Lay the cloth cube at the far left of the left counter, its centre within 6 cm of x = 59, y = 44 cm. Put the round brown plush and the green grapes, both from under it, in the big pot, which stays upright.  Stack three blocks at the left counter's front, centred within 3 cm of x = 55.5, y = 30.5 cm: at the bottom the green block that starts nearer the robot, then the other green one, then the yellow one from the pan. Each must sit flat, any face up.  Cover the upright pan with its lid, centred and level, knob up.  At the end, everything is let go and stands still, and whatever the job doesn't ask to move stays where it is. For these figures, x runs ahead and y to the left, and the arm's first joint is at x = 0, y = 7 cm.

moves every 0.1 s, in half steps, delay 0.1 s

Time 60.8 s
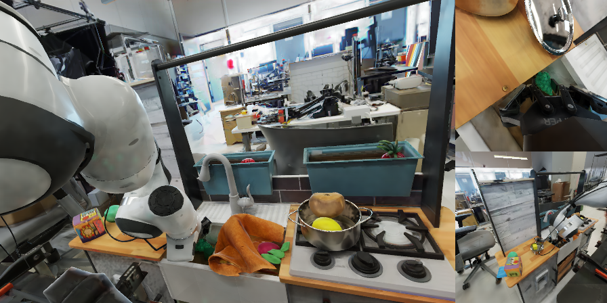C518 R451627400493582556579471554046e448493298

R532486502505504496500
R529486503505504496500
R529486503505504496500
R529486503505504496500
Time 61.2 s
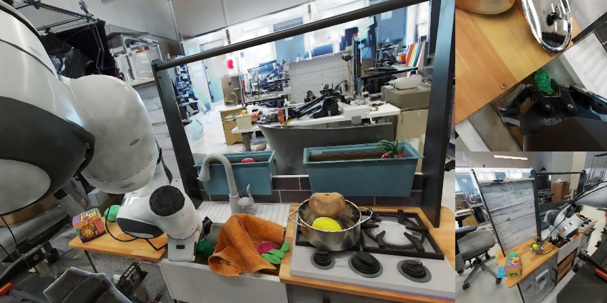C518 R452626400493582556579470553046e448493297

R528488501505504496500
R522490503
R514494504
R508494505
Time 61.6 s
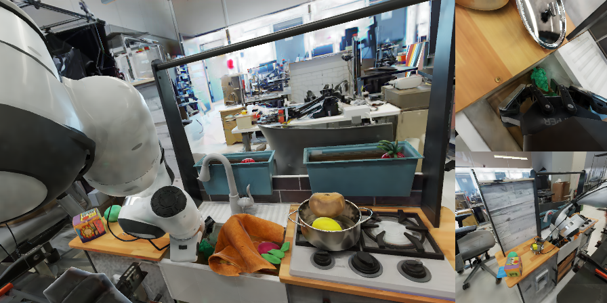C518 R454625399494582558579469552045e450494296

R505496508
R503496507
R503496507
R503496507
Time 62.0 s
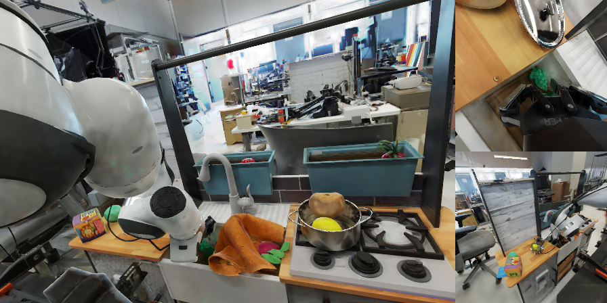C518 R455625399495581558580468551045e450494295

R503496507
R499502502500500500505
R495506497500500500505
R497506498
R497510501
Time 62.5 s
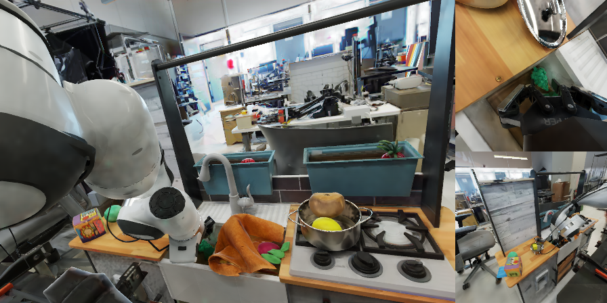C518 R454626399495581558580468552051e450494295

R496514502
R494518501
R492522505
R491528506
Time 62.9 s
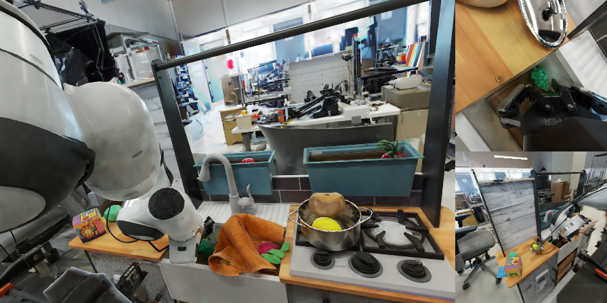C518 R454626399496581558579468551051e450495295

R491528506
R494526506
R495522504
R495520504
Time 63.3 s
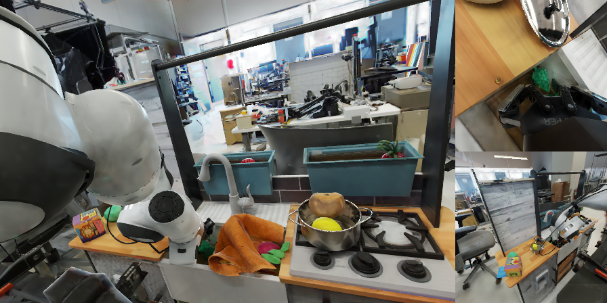C518 R454627400496581559580467551050e449497295

R493516503
R493516503
R494514501
R494512501
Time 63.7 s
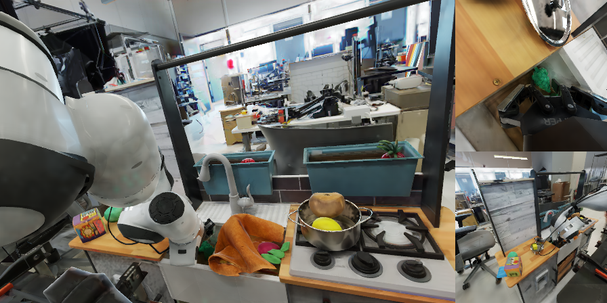C518 R454628400496581559580467551050e449498295

R496512499
R492512502
R491512503
R491512503
R491512503
R491512503499498502460
R491512503499498502460
R489512502499498502460
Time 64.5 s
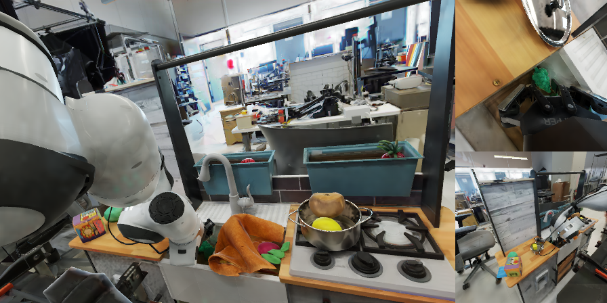C518 R454628400496581559580467551044e449498295

R492510497499498502460
R493512493499498502460
R493510493499498502460
R493510493
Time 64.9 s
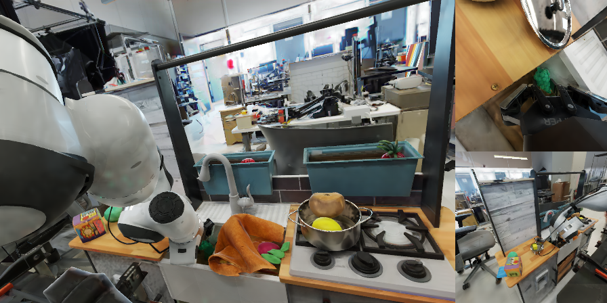C518 R453628401496581559579467551040e448498296

R493510493
R493510493
R493510493
R494500491
R493488488
R493466481
R494442477
R493408467496500502490
R494378458
R495370453486500500490
R493376448476500501490e489308536
